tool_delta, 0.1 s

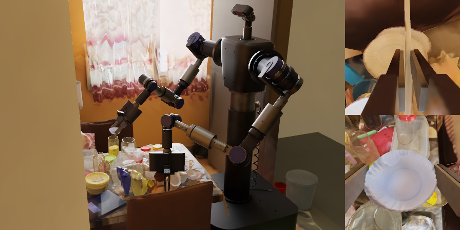R -311 735 1790, -65 70 -30, -42 0 91, 70. L -24 866 1395, 0 95 -31, -100 0 -1, 7. Camera 932, 0 34 94, 100 0 0

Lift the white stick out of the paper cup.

R534511539500500501499 L502500494500502500497
